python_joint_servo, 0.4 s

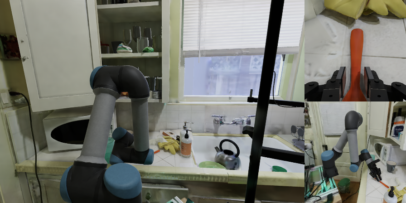R joints -225 -55 141 -215 -117 28, 361 -324 25, 8 -71 -70, -99 -13 2, 24. Camera -412 160 573, 81 -55 -22, -56 -83 -2
arm.servo_j([-3.922, -0.957, 2.465, -3.752, -2.036, 0.487])
arm.gripper.move(0.024)

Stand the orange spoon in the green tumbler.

arm.servo_j([-3.923, -0.944, 2.466, -3.764, -2.036, 0.487])
